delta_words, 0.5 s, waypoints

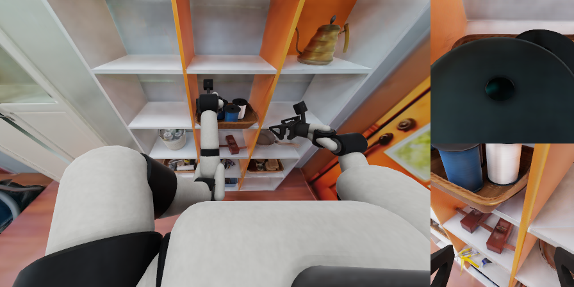R 298 350 461, -52 37 77, 83 0 56, 89. L -28 319 584, 1 50 86, 100 -1 0, 76. Base. Camera 148, 0 72 70, 100 0 0

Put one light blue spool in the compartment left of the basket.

R right 0 close 1 L left 4 up 12 near 25 tipaway 1 cw 18 close 16
